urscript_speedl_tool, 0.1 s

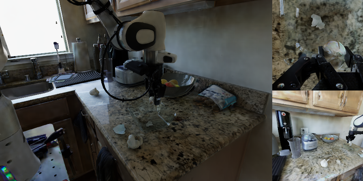R 63 290 605, -1 100 0, -41 0 91, 40. Camera 386, -2 37 93, 100 5 0

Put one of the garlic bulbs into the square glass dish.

speedl(in_tool([-0.005, 0.002, 0.115, 0.01, 0.00, -0.03]), a=5)
rq_move(254)
